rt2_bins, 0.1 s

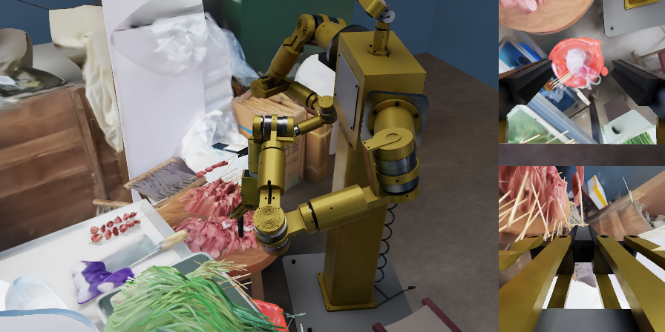R 323 -352 116, 94 11 -32, 33 -54 78, 0. L 335 255 220, 0 0 -100, -98 21 0, 77. Camera 497 1558 1369, -9 -82 -56, -99 11 0

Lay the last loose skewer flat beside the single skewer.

0 128 128 129 129 127 127 255 128 128 128 128 128 128 37
